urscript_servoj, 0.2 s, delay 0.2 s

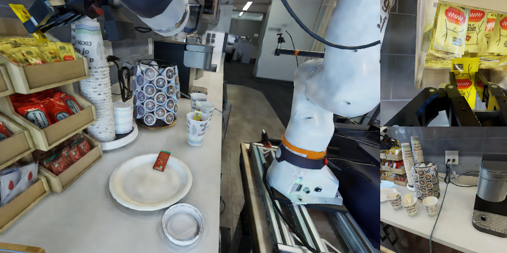R joints 2 -2 13 -133 23 193 -21, 679 122 373, 86 14 -49, -16 99 -1, 30. Camera 282 516 393, 10 -88 -46, -98 -16 9
servoj([0.0380, -0.0369, 0.2236, -2.3183, 0.4010, 3.3676, -0.3605])
rq_move(167)

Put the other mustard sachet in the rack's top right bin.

servoj([0.0359, 0.0229, 0.2224, -2.2755, 0.3576, 3.4025, -0.3250])
rq_move(255)
